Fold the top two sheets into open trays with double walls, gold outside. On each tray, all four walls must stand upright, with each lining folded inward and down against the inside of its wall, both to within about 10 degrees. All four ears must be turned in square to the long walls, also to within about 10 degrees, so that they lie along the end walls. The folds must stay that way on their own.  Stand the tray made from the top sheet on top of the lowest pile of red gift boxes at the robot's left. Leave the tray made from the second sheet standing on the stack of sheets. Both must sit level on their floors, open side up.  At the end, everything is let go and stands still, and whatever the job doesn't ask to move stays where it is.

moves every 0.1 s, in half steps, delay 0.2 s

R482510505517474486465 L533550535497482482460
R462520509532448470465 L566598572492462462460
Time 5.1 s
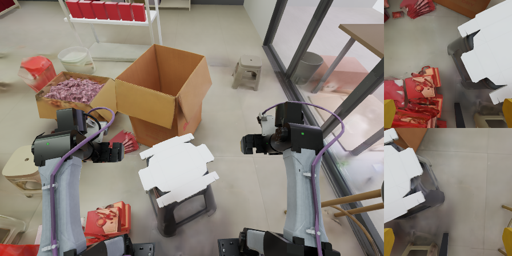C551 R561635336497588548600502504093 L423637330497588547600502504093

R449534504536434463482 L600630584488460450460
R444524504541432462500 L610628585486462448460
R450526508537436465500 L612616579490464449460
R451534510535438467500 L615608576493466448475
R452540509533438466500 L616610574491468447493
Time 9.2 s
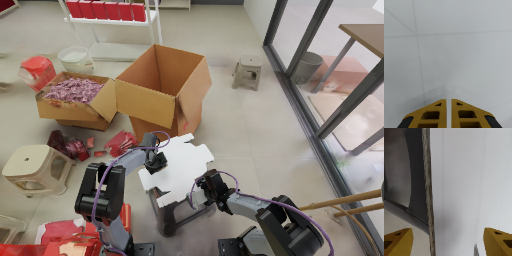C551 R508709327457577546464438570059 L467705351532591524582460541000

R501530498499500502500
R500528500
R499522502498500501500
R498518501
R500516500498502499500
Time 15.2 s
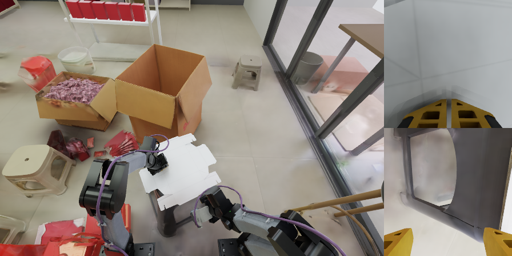C551 R514717310461583540461446575059 L468711355538588529579453539000

R457442548529496523500 L479562446487502515500
R457442546529496523500 L476562441485500516500
R460444542527496523500 L474562434482500518500
R463446541527498523500 L474562427480500517500
R466448538527498523500 L474562426478500518500
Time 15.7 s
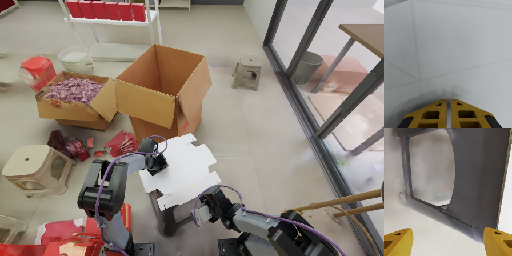C551 R514716310461583540461446575059 L468711355540586533578450537000

R466452536525498520500 L474560427476500518500
R466454536523498519500 L474560427476500518500
R466454536523498519500 L473560429474500517500
R466454536523498519500 L476560428474500517500
R466454536523498519500 L476560428473500519500
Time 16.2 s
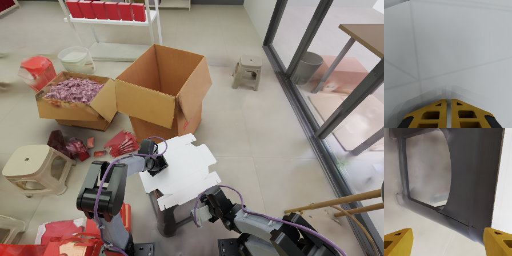C551 R513716310460582541462444574059 L468711355540585535578448535000

R468458536521498519500 L476560428473500519500
R471462533520498516500 L474560427473500519500
R474466530519498514500 L473560429473500519500
R478472525515498513500 L473560429473500519500
R484476520512498510500 L473560429473500519500
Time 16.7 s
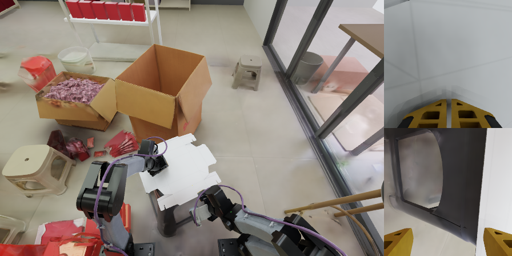C551 R512713312457578545464440571059 L468711355540585535578448535000

R487482515508498507500 L473560429473500519500
R491488508505498506500 L474560427473500519500
R494494505 L476560428473500519500
R496496501 L476560428473500519500
R496498499 L473560429473500519500
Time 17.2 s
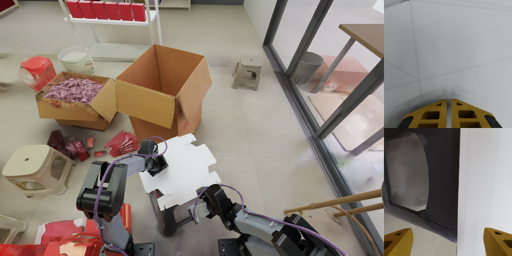C551 R510710314454574549466434567059 L468711355540585535578448535000

L473560429473500519500
L473560429473500519500
L474560427473500519500
L473560429473500519500
L473560429473500519500
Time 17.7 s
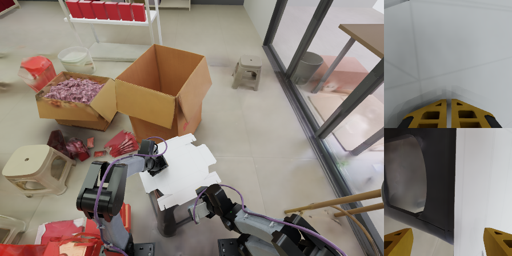C551 R509710314452574548466434567059 L468711355540585535578448535000

L473560429473500519500
R485498535500502500485 L476560428473500519500
R471494571501502502485 L476560428473500519500
R468494574501502502490 L474560427473500519500
R472492558 L473560429473500519500
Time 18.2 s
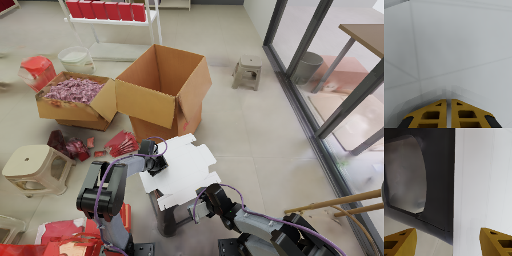C551 R508710318454575547466435568045 L468711355540585535578448535000

R484480526 L473560429473500519500
R494476513502500501500 L473560429473500519500
R496468505500500500494 L474560427473500519500
R499462502498500499494 L474560427473500519500
R499458504495500496488 L474560427473500519500
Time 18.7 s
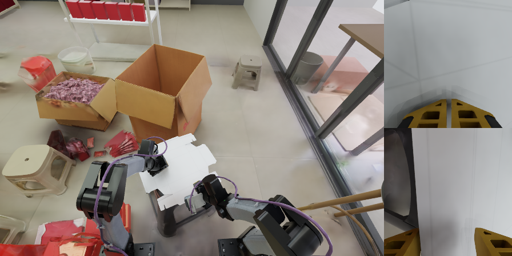C551 R506709323454575547466436569040 L468711355540585535578448535000

R498458506489500495491 L474560427473500519500
R502478501477500487485 L474560427473500519500
R507502492462498480489 L474560427473500519500
R492486521466500480494 L474560427473500519500
R476468551470502483500 L473560429473500519500
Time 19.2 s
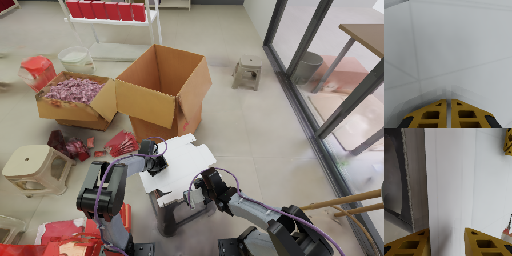C551 R504700326454577544465439571019 L468711355540584535578448535000

R482474540481504488500 L474560427473500519500
R496494513484502489500 L474560427473500519500
R515526479483502489500 L474560427473500519500
R516532475483500489500 L474560427473500519500
R511528483486502490500 L474560427473500519500
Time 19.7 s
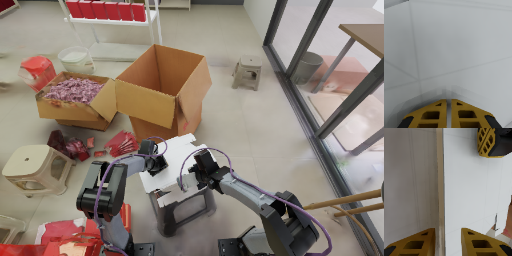C551 R500693335458582539464445575019 L468711355540584535578448535000

R511526484488502492500 L474560427473500519500
R508520488490502493500 L474560427473500519500
R506512493493500496500 L474560427473500519500
R504506495 L474560427473500519500
L474560427473500519500
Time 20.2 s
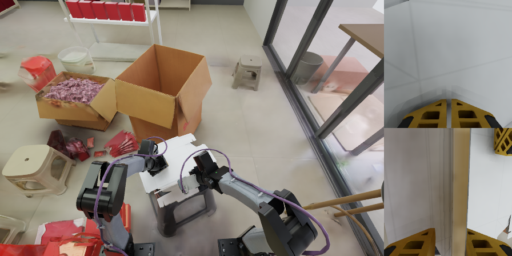C551 R501696332461585535462451578019 L468711355540584535578448535000

L474560427473500519500
L474560427473500519500
L474560427473500519500
L474560427473500519500
R510514480486500492482 L474560427473500519500
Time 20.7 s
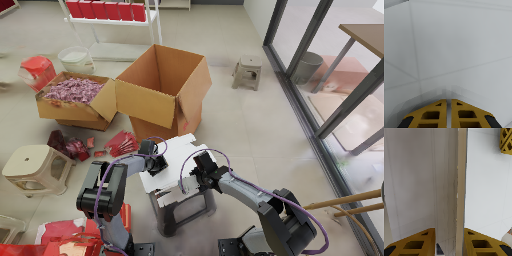C551 R501696332461586534462452579019 L468711355540584535578448535000

R520530460467500484482 L474560427473500519500
R524528455451500475495 L474560427473500519500
R525526451438498469500 L474560427473500519500
R524520453433498467500 L474560427471500519500
R526514454429498464500 L474562427471500519500
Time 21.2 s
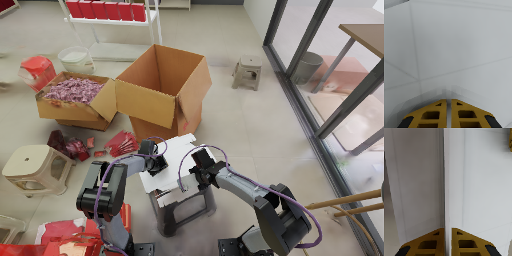C551 R501697332467592521459466585002 L468711355540584536578448535000

R527512452425498463499 L474560427473500519500
R527506450422498462499 L474560427473500519500
R527504450418498459499 L474560427471500519500
R529502446413498457499 L474560427471500519500
R517512470425496463499 L476560428471500519500
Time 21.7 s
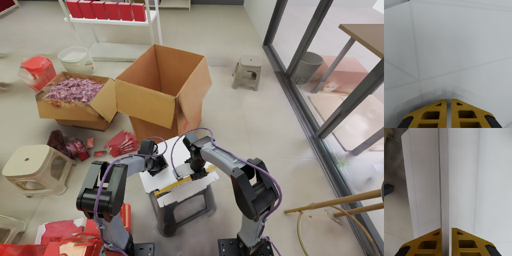C551 R500696335484598487458505590002 L468711355540584536578448535000

R504522493438496471499 L476560428473500519500
R501524496461498482527 L474560427471500519500
R501524498484498491527 L474560427471500519500
R506518485496496499518 L474560427471500519500
R510502480506496502500 L476560428473500519500
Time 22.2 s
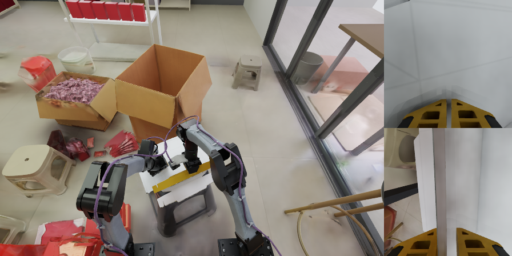C551 R498698338497592460461536585027 L468711355540584536578448535000

R511500478 L476560428473500519500
R508488486506496502500 L474560427471500519500
R502480499507498504500 L474560427471500519500
R506482495506498502500 L474560427473500519500
R506482493 L476560428471500519500
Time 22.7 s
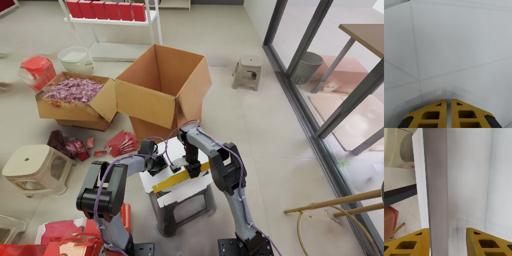C551 R499700337496592460461535585027 L468711355540584536578448535000

R505482491 L474560427471500519500
R506484493 L474560427473500519500
R506492495 L474560427471500519500
R506500495 L474560427471500519500
R506504495 L474560427471500519500
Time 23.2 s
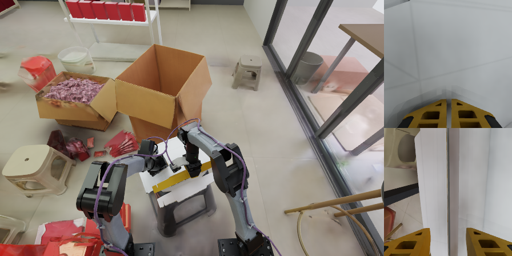C551 R499698336495593463460533586027 L468711355540584536578448535000

R503504497 L476560428471500519500
R502502499 L476560428471500519500
L476560428473500519500
L474560427473500519500
R490500518521500508507 L474560427471500519500
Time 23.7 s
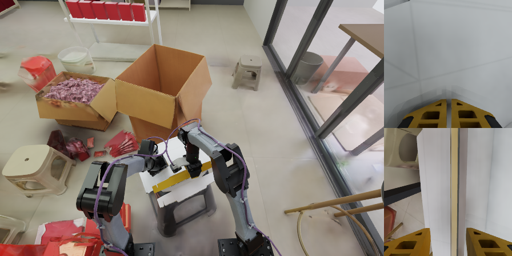C551 R500698336496592462460533585028 L468711355540584536578448535000

R480498534540500518507 L474560427471500519500
R475492543553500524516 L474560427473500519500
R468484553560502528512 L476560428473500519500
R463478562569502533518 L474560427471500519500
R459476567578504538512 L474560427471500519500
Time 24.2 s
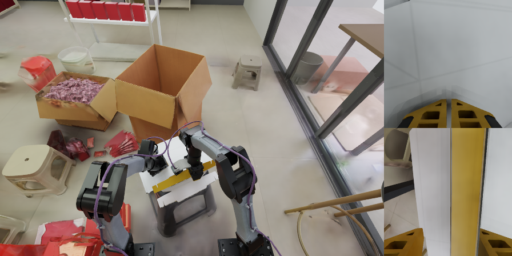C551 R500697337489597479457515589046 L468711355540584536578448535000

R462476566582504541523 L474560427471500519500
R460470565585504544517 L476560428473500519500
R461478559581506543521 L476560428471500519500
R464484552579506542513 L474560427471500519500
R467492547570504540507 L474560427471500519500
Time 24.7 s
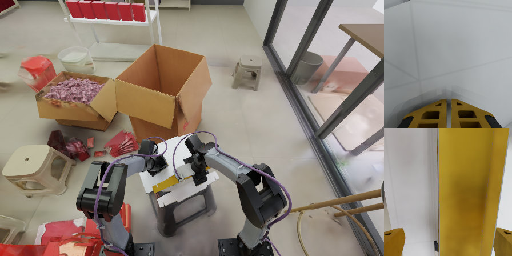C551 R500697337472594517457472586080 L468711355540584536578448535000

R471496541561504535500 L474560427471500519500
R472492540548502529500 L476560428471500519500
R476492532535502521500 L476560428471500519500
R475494541519502512494 L476560428471500519500
R477498549508502507494 L474560427471500519500
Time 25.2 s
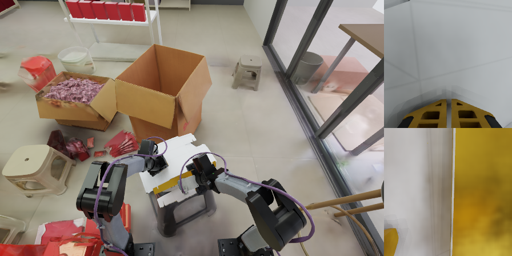C551 R501704336461584539462447576086 L468711355540584536578448535000

R478498546492502500500 L474560427473500519500
R480498538478500496500 L474560427471500519500
R478490537473500494495 L476560428471500519500
R481492534469500493495 L474560427473500519500
R472488538476500497500 L474560427471500519500
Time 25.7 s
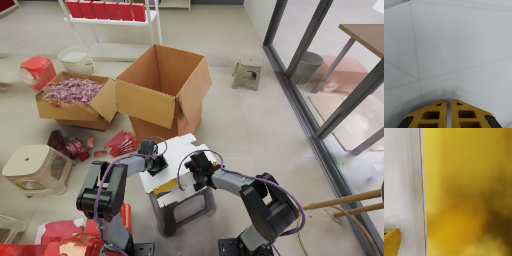C551 R498702342463586536461450578079 L468711355540584536578448535000

R467480542487502502500 L474560427471500519500
R471484535494502507500 L476560428471500519500
R476490526498502508500 L476560428471500519500
R480500517496502507500 L474560427471500519500
R483502516496502507500 L474560427471500519500
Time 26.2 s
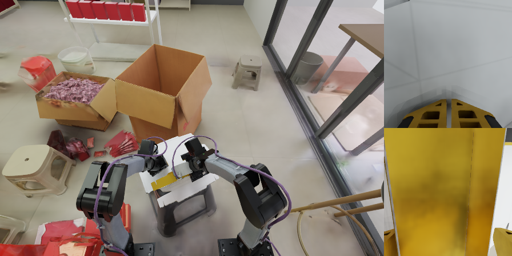C551 R495699347467589530459458581076 L468711355540584536578448535000

R483502516498502508500 L474560427471500519500
R483502516498502508500 L476560428471500519500
R483500516498502508500 L474560427471500519500
R486498512500502506500 L476560428471500519500
R488494511502500507500 L474560427471500519500
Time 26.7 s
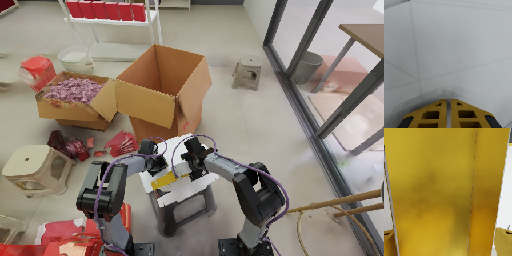C551 R494700348467590528460460582076 L468711355540584536578448535000

R493492508503500505500 L476560428471500519500
R493494508 L476560428471500519500
R493494508 L476560428473500519500
R493494508 L474560427471500519500
R495494509 L474560427471500519500
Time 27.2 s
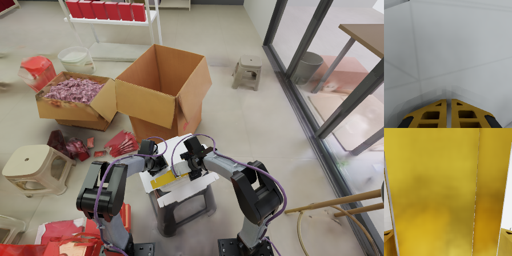C551 R494700348466590527461460583076 L468711355540584536578448535000

R496494507 L474560427471500519500
R496496507 L476560428471500519500
R496496505 L476560428471500519500
R497498503 L474560427471500519500
L474560427471500519500
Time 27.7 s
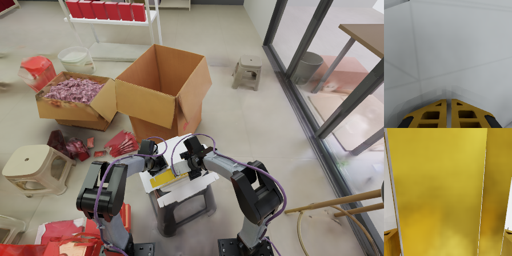C551 R493699349465589528461459582076 L468711355540584536578448535000

L474560427471500519500
L476560428471500519500
L476560428471500519500
L476560428471500519500
R521480465467500484500 L474560427473500519500
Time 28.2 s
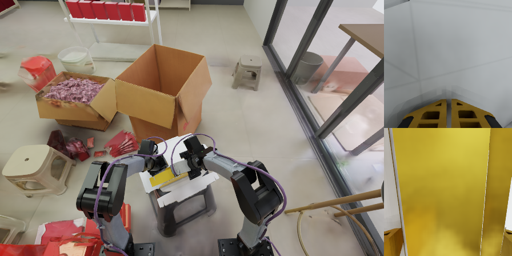C551 R493699349464589529461458582076 L468711355540584536578448535000

R540460428436500469500 L474560427471500519500
R541434427433500467482 L474560427471500519500
R548434416436500469482 L474562427471500519500
R558468403437502467480 L474560427471500519500
R561494395435502466489 L474560427471500519500
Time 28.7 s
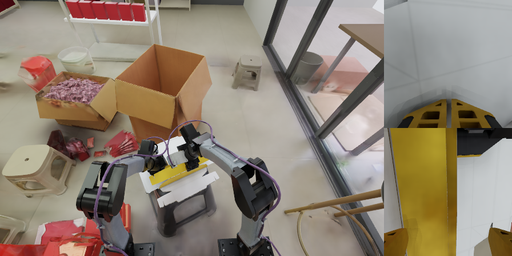C551 R490684352468593518459469586059 L468711355540584536578448535000

R549516419445502469495 L474560427471500519500
R536520444454500474500 L474560427471500519500
R532520455465500479500 L473560429471500519500
R533518453470500483500 L473560429471500519500
R537516446474500484500 L471560429471500519500
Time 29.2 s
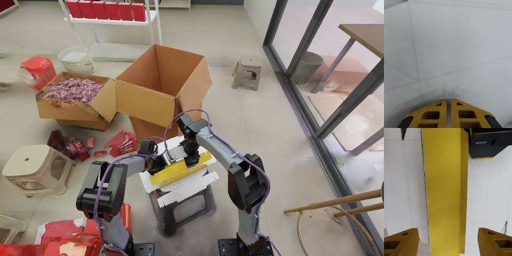C551 R492682349476597502457487590049 L468711355540584536578448535000

R536512450475500486500 L471560429471500519500
R533512453477500487500 L474560427471500519500
R533512453477500487500 L474560427471500519500
R530512457481500488500 L474560427471500519500
R523510463483500489500 L473560429471500519500
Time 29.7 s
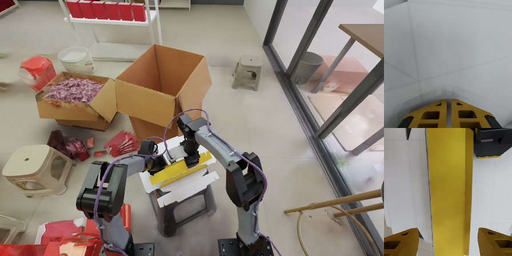C551 R493682347478597498458492590049 L468711355540584536578448535000

R520510468486500492500 L474560427471500519500
R516508475490500493500 L473560429471500519500
R511508483493500496500 L471560429471500519500
R507504492 L471560429471500519500
L473560429471500519500
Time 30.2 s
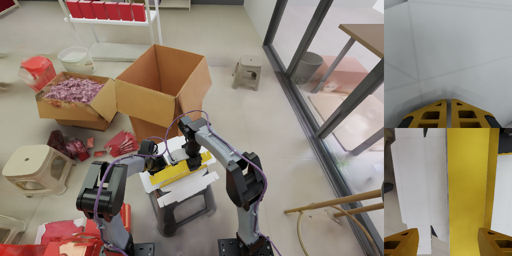C551 R496683343482598491458500591049 L468711355540584536578448535000

L474560427471500519500
L474560427471500519500
L474560427471500519500
L473560429471500519500
L473560429471500519500
R498498501 L471560429471500519500
R498498501 L474560427471500519500
R498496501 L474560427471500519500
R497496503 L474560427471500519500
R497496503 L471560429471500519500
R497496503 L471560429471500519500
R497496503 L474560427471500519500
R486512525505500504505 L474560427471500519500
R475530549511498505505 L474560427471500519500
R472532552511498505500 L471560429471500519500
R479558542507500504500 L474560427471500519500
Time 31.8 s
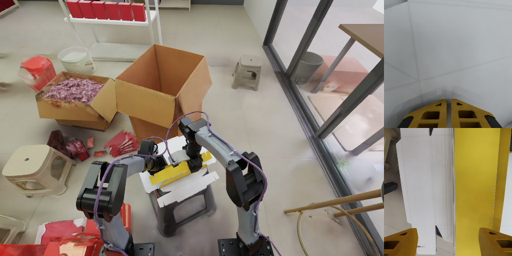C551 R496684343482598491458501591053 L468711355540584536578448535000

R489576524 L474560427471500519500
R493584517 L474560427471500519500
R494588515 L471560429471500519500
R491578516504500501487 L471560429471500519500
R493580510504500501487 L474560427471500519500
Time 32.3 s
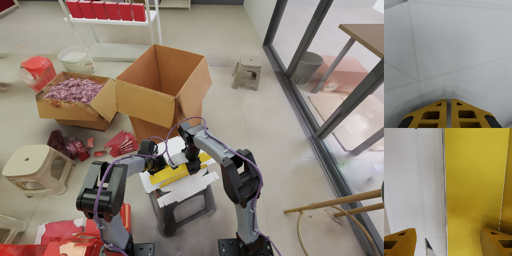C551 R495695344482598490458501591053 L468711355540584536578448535000

R496580507502500501493 L474560427471500519500
R498568501502500499489 L474560427471500519500
R499548498502500499489 L473560429471498519500
R499532498502500499494 L474560427471498519500
R501520496501500498486 L471560429471498519500
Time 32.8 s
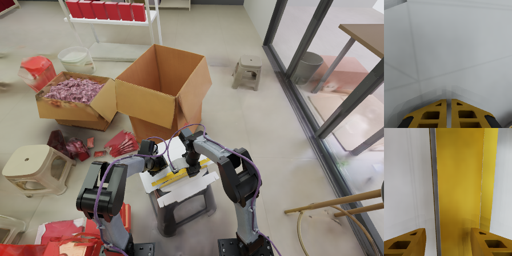C551 R495704343481598492458499591030 L468711355540584536578448534000

R501508498502500499486 L471560429471498519500
R501502496502500499477 L471560429470498518500
R502496494502500499483 L471560429470498518500
R502498499501500498500 L473560429470498518500
R504504499499502498500 L474560427470498518500
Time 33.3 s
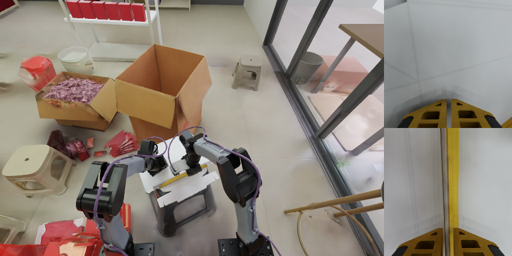C551 R496706343480598492457499590003 L468711355540584536578448534000

R506510502497502495500 L474560427470500518500
R502508499 L472560427470498518500
R502508499 L474560427470498518500
R502508499 L474560427470498518500
R502508499 L474560427470498518500
R502508499 L471560429470498518500
R502508499 L471560429470498518500
R502508499 L474560427470498518500
R502508501 L474560427470500518500
R504508501 L474560427470500518500
R504508501 L474560427470498518500
R504508501 L474560427470500518500
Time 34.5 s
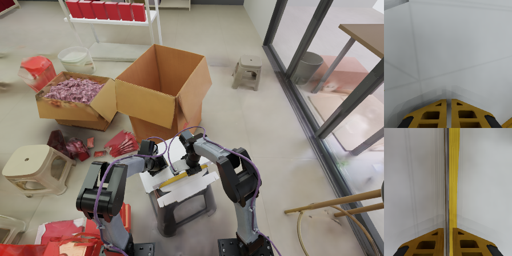C551 R496706343481598491457500590003 L468711355540584536578448534000

R504508501 L474560427470498518500
R504508501 L474560427470498518500
R504506501 L474560427470498518500
R502506501 L483548437458498523500
R502506501 L493536446444498527500
R504506495497502497498 L493474452449498524500
R507504492 L494412458465498521500
R502472499499512498498 L496370463484502512500
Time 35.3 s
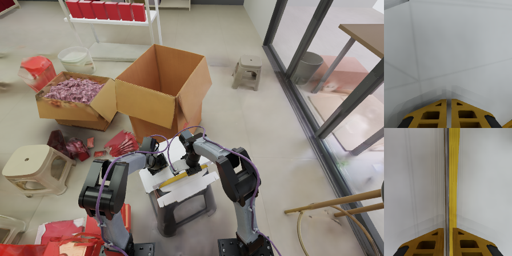C551 R496706343481598491457500590003 L468711355535590526581457540000

R501438504502520501498 L500334485501504504500
R494444507506558500498 L480352496513506498500
R485456508512590502498 L457390496514508496500
R476462503514606502498 L440430484509512498500
R467462507517608505498 L432444482508516500500
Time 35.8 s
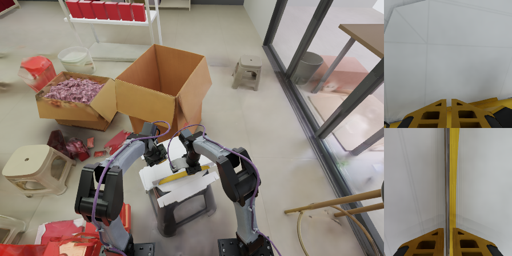C551 R497704342484598491479505598003 L466690355532592523583461540000

R463462520521608506498 L435452472516536503500
R465466527521610506497 L436456462523552507500
R463476539522610504497 L433458459527560508500
R461486547520610504497 L432464455526562510500
R467486549518608501497 L433468459522554509500
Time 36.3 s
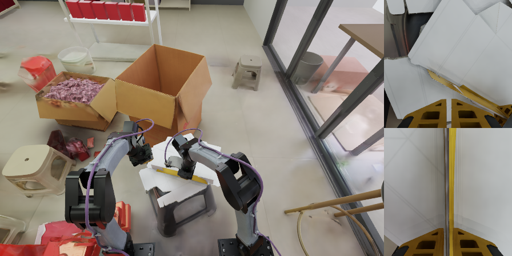C551 R491704339488599501542504591003 L448688351530593522589465527000

R471488548515608498497 L432468463523548507500
R476488551515606498497 L460470472516528503500
R479488550516606496497 L489472480511512499500
R488486548512604495497 L512472487507506496500
R495486546510604495497 L518472489506506493500
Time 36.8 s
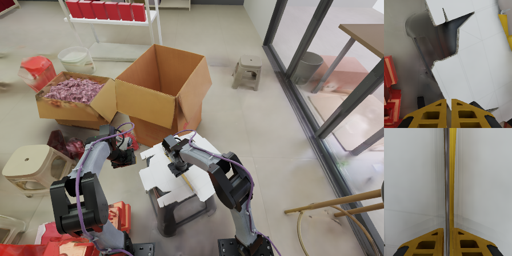C551 R486705346496599512588498547004 L432687347528593524595469509000

R504482557511596497497 L518472489506506493500
R511480568513590498497 L518472489506506493500
R510490551511554499497 L518472489507506496500
R509500534510520501497 L517472491507506496500
R499492510507500504497 L516476496509504497500
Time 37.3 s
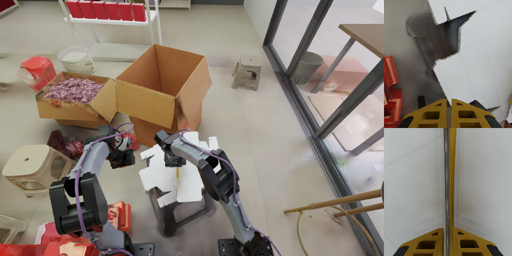C551 R482706356506599516600495493004 L433687347529593524595469509000

R485482502508494509497 L511486503507504498500
R485482502508494507497 L507496504
R486484504508494507497 L505502504
R490484505507494506497 L503502503
R490484505507494506497 L503502503
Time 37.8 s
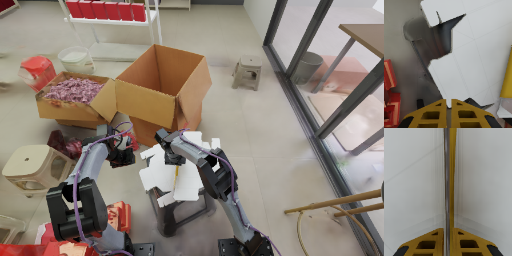C551 R483706357506599516599496491003 L434683347530591527594467506000

R490482505508494507497 L503502503
R490482505508494507497 L503502503
R490484505507496506497 L503502503
R490484505505496506497 L503502503
R493486504505496506497
R493486504505496504497
R493486504
R493486504
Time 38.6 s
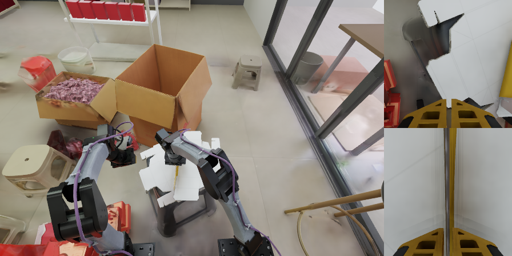C551 R483706357504598517600497492003 L435683347530591527594467505000

R494488505
R494488505
R497488503
R497488503
R499488504
R499492504
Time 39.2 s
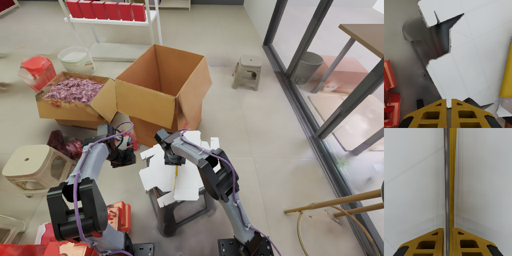C551 R482705357504598518600497493003 L435683347530591527594467505000

R499496502
hold
hold
hold
R502500499498502499540
R506502495497502497540
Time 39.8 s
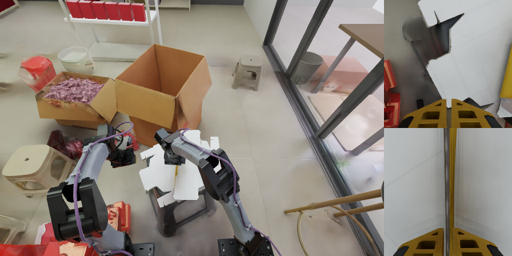C551 R482704357503598519600498493003 L435683347530591527594467505000

R506460493498500499527
R508418494499500502500
R512394487
R518390480495502496500
R505418483494496500500
